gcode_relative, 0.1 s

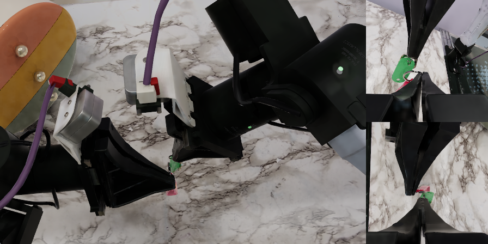R 308 -1 263, -7 78 -63, 100 2 -8, 2. L 286 21 234, -1 -100 2, -90 2 44, 3. Camera 142 0 754, 38 -2 -92, -10 -99 -2

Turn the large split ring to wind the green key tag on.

T1 G91 G1 X0.3 Y0.4 Z0.0 A0.0 B0.0 C0.0 S0.0
T2 G91 G1 X-0.1 Y0.4 Z-0.7 A0.2 B-0.5 C-0.1 S0.0
